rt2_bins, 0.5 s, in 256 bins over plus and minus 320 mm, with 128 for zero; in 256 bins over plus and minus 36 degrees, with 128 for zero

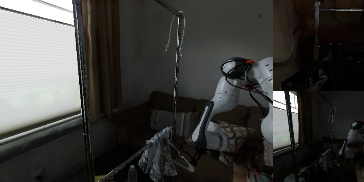R 365 -266 203, 24 -2 -97, 7 100 0, 6. Camera 210 611 861, 58 -79 -19, -81 -59 0

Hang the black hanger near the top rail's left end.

0 128 128 143 128 128 128 255
